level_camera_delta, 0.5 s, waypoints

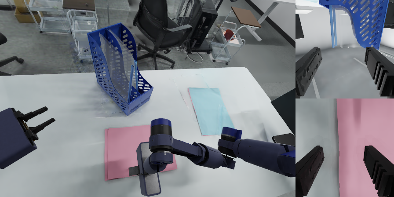R 89 615 53, -1 100 0, -16 0 99, 40. L -248 467 196, 73 1 68, -68 0 73, 44. Base. Head -20 60. Camera 671, 15 83 53, 98 -18 0

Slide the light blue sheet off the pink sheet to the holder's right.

R663491580501501500501 L500500500 E501500
